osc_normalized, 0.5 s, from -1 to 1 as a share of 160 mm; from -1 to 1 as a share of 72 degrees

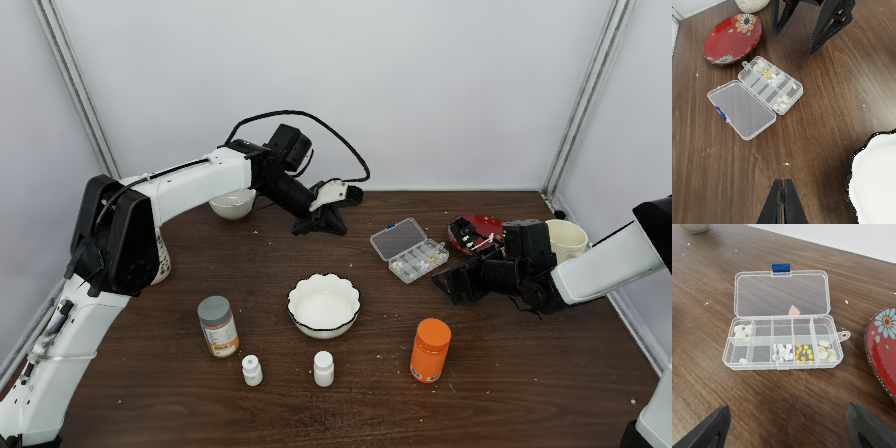R 398 -235 47, 68 49 -55, 58 -81 -1, 83. L 438 -10 120, 4 -73 -69, -95 18 -24, 0. Camera -193 -8 648, 78 1 -63, 1 -100 0

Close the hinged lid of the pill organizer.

[0.002, -0.003, -0.002, -0.002, 0.001, -0.003, -0.89, 0.153, -0.062, -0.582, -0.156, 0.203, 0.180, 1.00]
